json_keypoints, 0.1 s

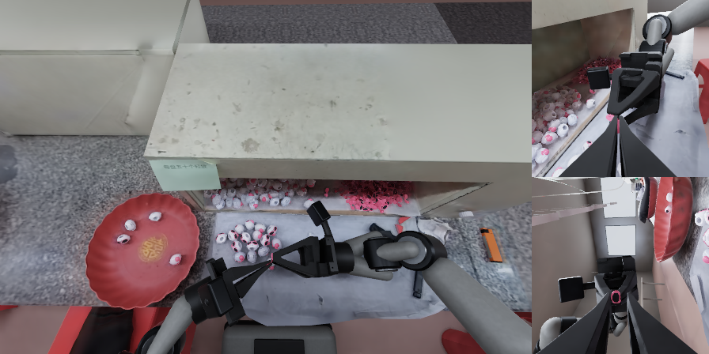R 408 27 112, -4 99 14, -5 14 -99, 16. L 394 51 121, 47 -87 -14, -88 -46 -11, 2. Camera 371 44 538, 43 2 -90, 2 -100 -1
{"right": {"points": [412.0, -91.3, 94.8, 408.5, 24.9, 130.0, 406.7, 30.0, 94.1]}, "left": {"points": [337.8, 155.3, 137.9, 384.6, 45.8, 119.9, 403.7, 55.6, 122.4]}}

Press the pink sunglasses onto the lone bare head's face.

{"right": {"points": [415.9, -90.5, 96.4, 412.5, 25.3, 134.0, 410.3, 31.1, 93.0]}, "left": {"points": [337.8, 155.2, 138.0, 385.3, 46.0, 120.2, 402.9, 55.1, 122.5]}}
